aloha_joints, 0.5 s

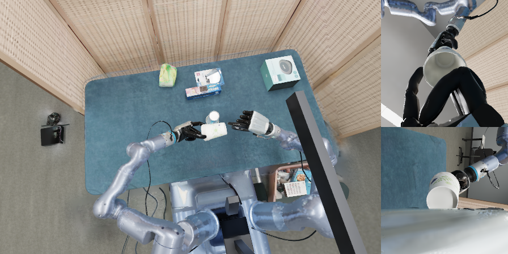R joints 43 -97 13 -45 -119 109 17, 355 -71 313, 2 92 -39, -1 39 92, 71, tips -23 83 131, -34 139 143, -36 73 93, -45 82 72, -60 80 61. L joints -27 -87 -77 -95 -99 49 115, 355 42 267, -3 -93 36, 66 -29 -69, 73, tips 33 78 131, 46 140 137, 41 79 82, 52 86 67, 65 83 53. Camera 139 135 1113, 28 -4 -96, -15 -99 -1
[-0.472, -1.522, -1.347, -1.657, -1.737, 0.856, 2.008, 0.71, 0.033, 0.078, 0.131, 0.046, 0.140, 0.137, 0.041, 0.079, 0.082, 0.052, 0.086, 0.067, 0.065, 0.083, 0.053, 0.756, -1.691, 0.220, -0.782, -2.071, 1.895, 0.301, 0.68, -0.023, 0.083, 0.131, -0.034, 0.139, 0.143, -0.036, 0.073, 0.093, -0.045, 0.082, 0.072, -0.060, 0.080, 0.061]

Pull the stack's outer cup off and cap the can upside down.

[-0.456, -1.538, -1.350, -1.664, -1.754, 0.852, 2.012, 0.66, 0.033, 0.078, 0.131, 0.046, 0.140, 0.137, 0.041, 0.079, 0.082, 0.052, 0.086, 0.067, 0.065, 0.083, 0.053, 0.752, -1.704, 0.220, -0.779, -2.078, 1.910, 0.297, 0.76, -0.023, 0.084, 0.130, -0.034, 0.139, 0.143, -0.036, 0.073, 0.093, -0.045, 0.082, 0.072, -0.060, 0.080, 0.061]
